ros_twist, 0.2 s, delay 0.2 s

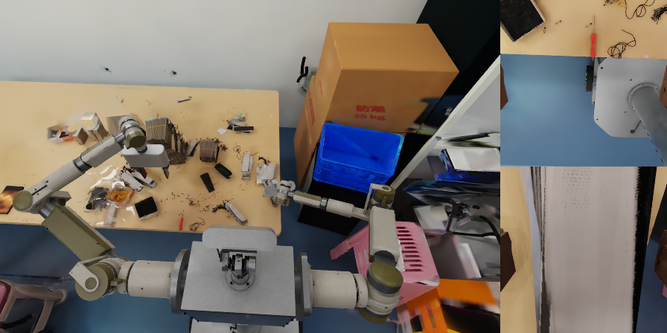R 559 -120 33, 36 11 -92, 30 -95 0, 80. L 420 381 388, 0 -1 -100, 4 -100 1, 84. Camera -155 -31 1320, 56 3 -83, 5 -100 0

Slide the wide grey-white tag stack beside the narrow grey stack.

right_twist: {linear: {x: 0.002, y: 0.004, z: -0.008}, angular: {x: 0.00, y: 0.00, z: 0.00}}
right_gripper: {position: 0.079}
left_twist: {linear: {x: 0.000, y: 0.000, z: 0.000}, angular: {x: 0.00, y: 0.00, z: 0.00}}
left_gripper: {position: 0.084}
